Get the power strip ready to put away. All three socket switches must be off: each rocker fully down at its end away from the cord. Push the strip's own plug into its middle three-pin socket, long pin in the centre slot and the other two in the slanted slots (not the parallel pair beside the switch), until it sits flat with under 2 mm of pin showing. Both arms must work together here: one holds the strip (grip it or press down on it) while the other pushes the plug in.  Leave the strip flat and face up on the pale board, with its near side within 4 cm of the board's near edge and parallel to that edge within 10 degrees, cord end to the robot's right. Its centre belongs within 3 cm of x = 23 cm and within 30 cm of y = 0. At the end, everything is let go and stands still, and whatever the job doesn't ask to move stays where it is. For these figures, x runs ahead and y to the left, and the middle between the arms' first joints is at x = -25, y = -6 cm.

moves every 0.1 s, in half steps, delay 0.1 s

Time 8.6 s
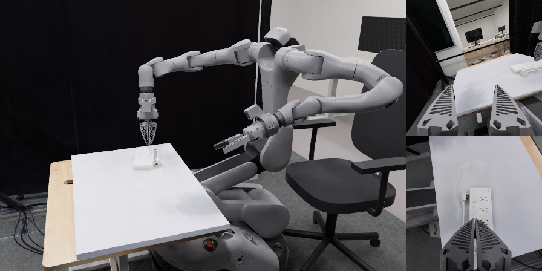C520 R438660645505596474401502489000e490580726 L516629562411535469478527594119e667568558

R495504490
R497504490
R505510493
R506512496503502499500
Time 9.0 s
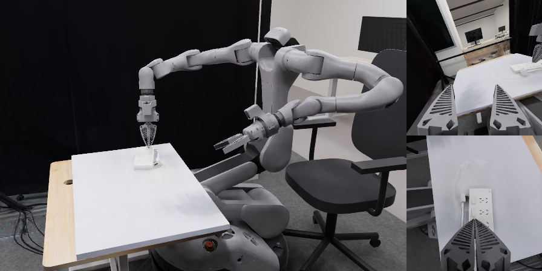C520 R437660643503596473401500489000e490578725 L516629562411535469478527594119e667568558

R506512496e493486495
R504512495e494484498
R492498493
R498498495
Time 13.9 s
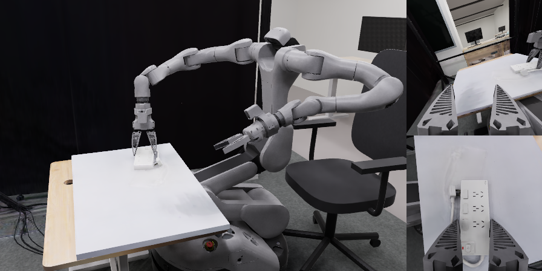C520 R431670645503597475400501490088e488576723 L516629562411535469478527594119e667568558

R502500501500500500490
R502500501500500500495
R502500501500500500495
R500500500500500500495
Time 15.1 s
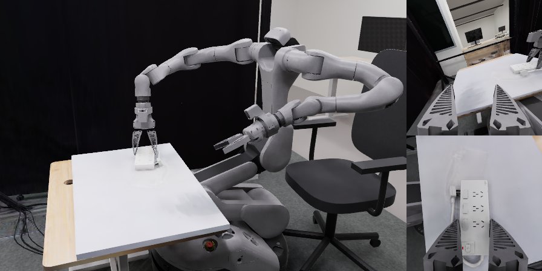C520 R432668644504597474401501488087e488576722 L516629562411535469478527594119e667568558

R535494457500480500500
R540494449499478502500
R537492452499478502500
R526494465499484502500
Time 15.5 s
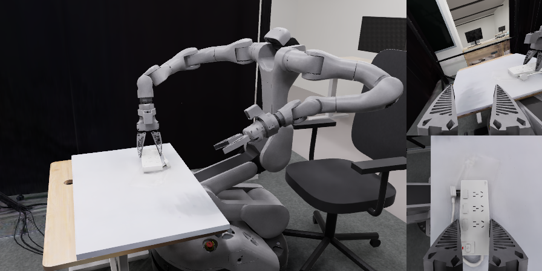C520 R441668635508596475403502475087e487575720 L516629562411535469478527594119e667568558

R520494469499486502500
R517496472501486503500
R516494474501488503500
R512494479499490502500e493484489
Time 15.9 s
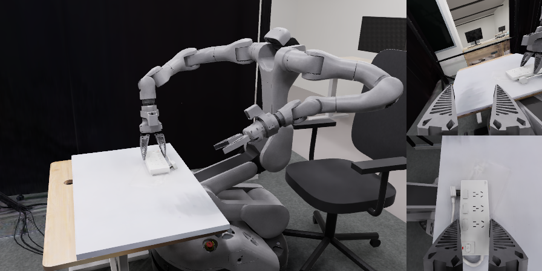C520 R445668630510597476406501467087e487575717 L516629562411535469478527594119e667568558

R507494488499494502500e494482493
R500490483499496502500
R501494485499496502500
R507500488500494500500
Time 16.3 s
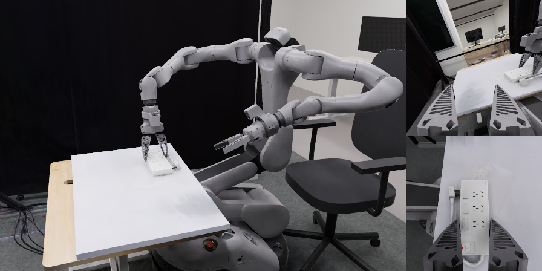C520 R446668628510597476407501464087e486573716 L516629562411535469478527594119e667568558

R506500489
R503498492
R499502496
R497506497
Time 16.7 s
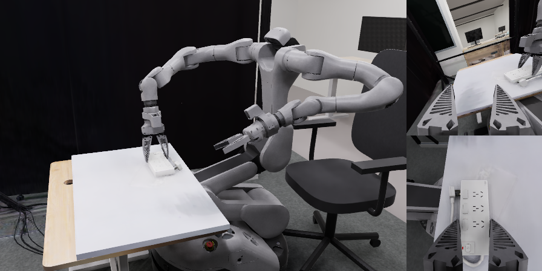C520 R448669627511597477407502462087e486573715 L516629562411535469478527594119e667568558

R496504499499498502518e497492501
R496500499499498502518e497490501
R495494496499500502511
R495494496
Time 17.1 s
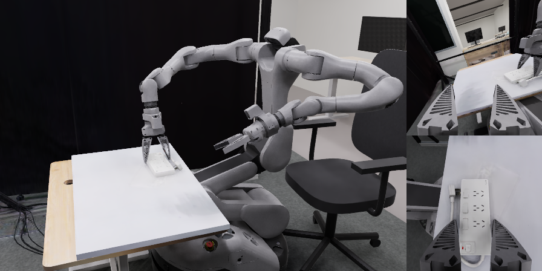C520 R448670627511597477408501462103e486573715 L516629562411535469478527594119e667568558

R497496497
R497496497
R497496497
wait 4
R506470502496500499500 L488506504503508499500
R514440503492500497500 L478512507505516498500
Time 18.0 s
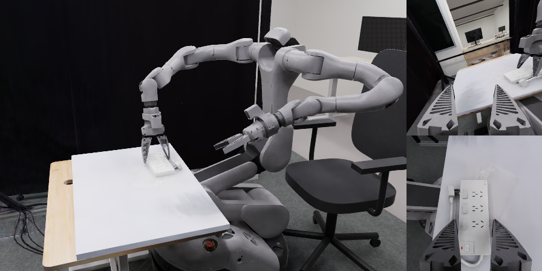C520 R448668626511596476408501461103e485572716 L515629562411535471480527594119e667568558

R514428507492500497500 L474514507508518496500
R505456508 L483508505505510498500e509518516
R511476506490510498500 L476512506505514498500e505528515
R523480506482520498500 L466516507508522496500
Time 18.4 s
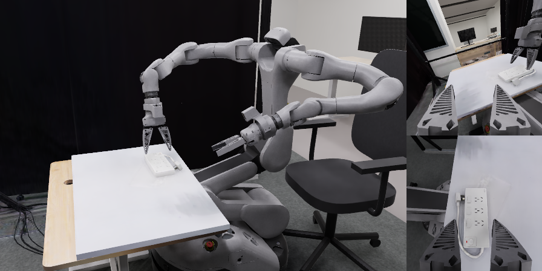C520 R451657626512594469407499464103e487569723 L510632565409538484492522597119e666569557

R522490515479528499494 L459520506510526497500
R522498516479530499494 L458522510510528497500
R529500519479530499494 L456518509510528497500
R534500519477530498500 L453516511508528496500e453520459
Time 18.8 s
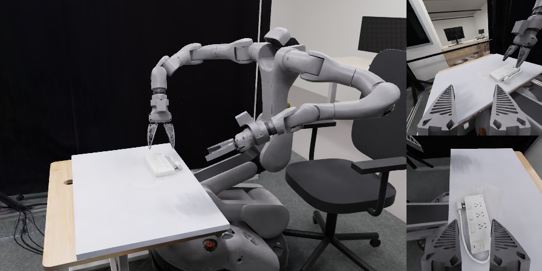C520 R455653626504588452401495484096e494572737 L503637567409542505512515598119e660571552

R535502521478530496495 L453514511508530496500e446518457
R534502519480530497500 L453516511510528497500
R531500514479530499494 L453518511510528497500
R532498512477530498500 L453514513510528497500
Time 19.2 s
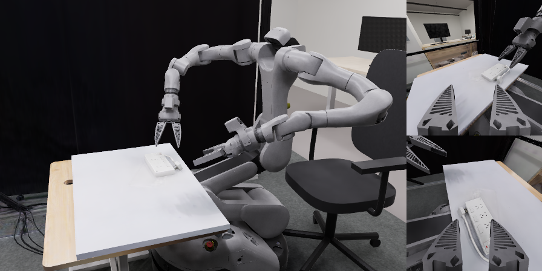C520 R461652628493579439400495506089e506574752 L495642570414544526532506594119e648573543

R530500511477530498495 L453512513507528498500
R527500508477530500500 L452512514507528498500
R529504502477530500495 L450512516503530499500
R529508496484530498500 L446508514497530501500
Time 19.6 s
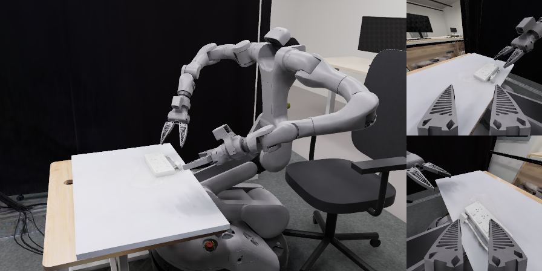C520 R466650628478567429404498528082e517574762 L489649576424545547551498586119e632573534

R525508501488518498500 L457490501496518505500e448518485
R527506497488518504495e553550517 L452482497495518509500e458544493
R540526500486528503495e562562516 L453510519499524502500
R562546495484540503493e569590508 L437500515496528505500
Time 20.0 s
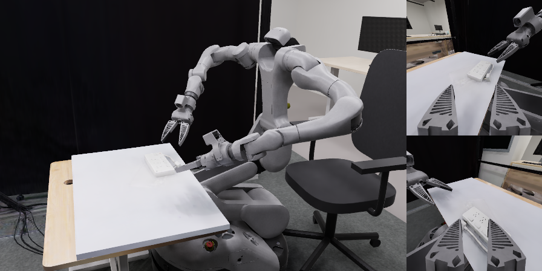C520 R465647626466561428408495540075e524581763 L484655581434546559566497575119e617578530

R569550487484548503500e574618491 L427488514495528509500
R565546479482548502494e579646469 L430496521498528506500
R560538469483542500500e585650448 L435502525501528504500
R539522476490522498500 L453492513500516506500
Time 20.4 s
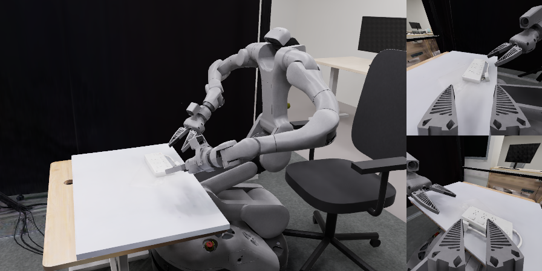C520 R472654623442551437425496566066e535599760 L475659586448547571580498560119e600588531

R526512475492516499495 L458490515500514506500
R511510481492522505495 L468510522499518502500
R519514477492520504500e573576446 L465506521499518502500
R512508485496512501500e560550464 L474496512499510502500
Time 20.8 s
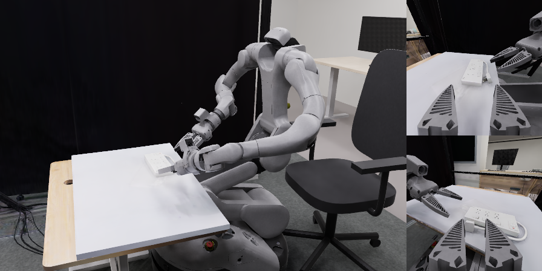C520 R475656619433547443434498576061e545615751 L469661589456547576586500550119e587593533

R514510490496510501500 L479496510501508503500
R510506491497512503500 L485508512499510502500
R510508489496510501500e562532465 L483506513499510502500e452484504
R505504491495508502500e565528468 L484500509499508502500e457478501
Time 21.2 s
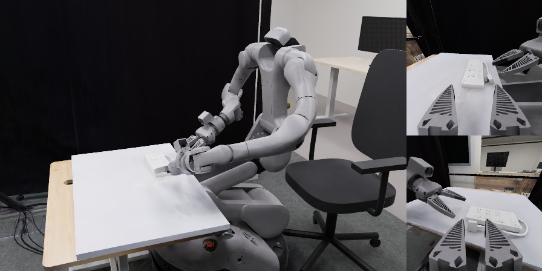C520 R476656617427544447440499580061e555622745 L467663593462547580590499544119e579593535

R515512495498506499500 L478490496499504504500
R513510494498506499500 L485494501499504502500
R507504494497506501500e551516472 L493502508500506500500
R504502495497506501500e560514469 L492504505
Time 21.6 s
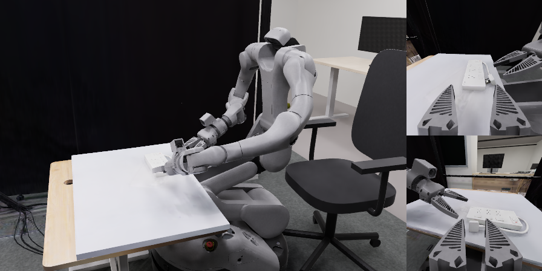C520 R477657616425542449444500583061e564626740 L464663593463547580591500542119e572591536

R513510494498506499500 L491504507500506500500e467482503
R508506496 L496502505e473478499
R503502497e528504489 L488486493
Re524502492 L491492495
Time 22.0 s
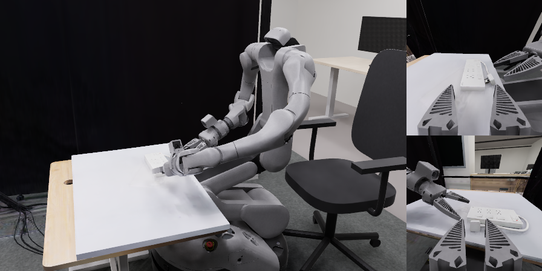C520 R478658615423541451446500584061e570627736 L463663594466547581592500539119e568589536

R506504500
hold
hold
hold
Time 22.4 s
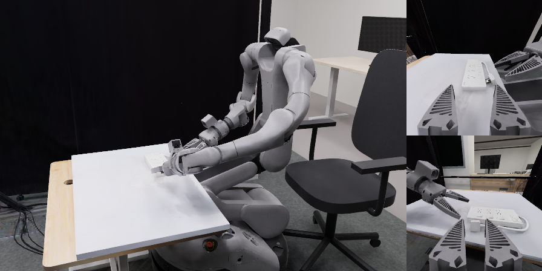C520 R478659615423542451447501584061e573627736 L463663593466547581592500539119e568589536

hold
hold
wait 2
R492512497500502500494
R488524493500502500494
